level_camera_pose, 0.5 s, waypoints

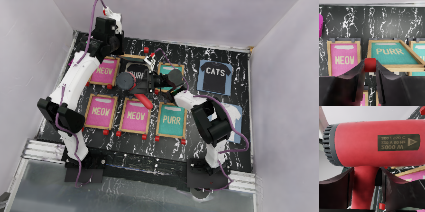R -109 643 276, -99 -9 -8, -12 90 43, 54. L -181 638 490, 8 68 73, 99 0 -12, 20. Camera 856, 1 95 30, 100 -1 0
R473661319401491492488590543054 L455659373508568573599500488020

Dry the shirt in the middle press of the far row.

R471660321401488492486587548035 L455659373508567574599501489017
